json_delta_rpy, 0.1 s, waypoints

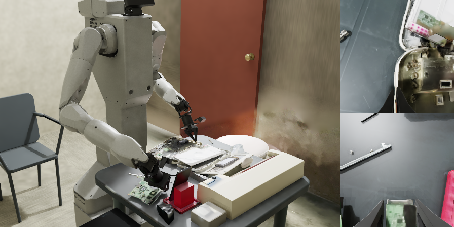R 591 -241 27, -16 56 -81, 97 24 -3, 37. L 341 221 32, 61 -7 -79, 23 -94 26, 3. Camera 1668 -1191 894, -69 64 -34, 68 74 0

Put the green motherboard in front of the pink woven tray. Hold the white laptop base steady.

{"right": {"position": {"x": 4.5, "y": -5.8, "z": -9.3}, "rotation": {"roll": 0.2, "pitch": -0.7, "yaw": -0.4}, "grip": 0.00}, "left": {"position": {"x": -1.2, "y": -2.2, "z": -0.7}, "rotation": {"roll": 0.2, "pitch": 0.0, "yaw": -0.3}, "grip": 0.00}}
